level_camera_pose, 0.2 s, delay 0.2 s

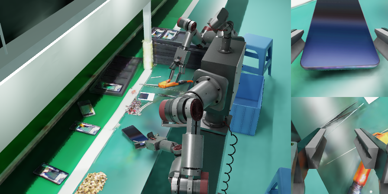R 180 1149 1879, -31 91 -29, -69 0 73, 39. L -28 1222 1388, -52 47 71, 82 4 57, 79. Camera 1251, 0 56 83, 100 0 0
R545787720469591471431500573039 L493806597448547571582504557079

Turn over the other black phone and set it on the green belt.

R545787720469591471431500573040 L478794598439540568578545544060
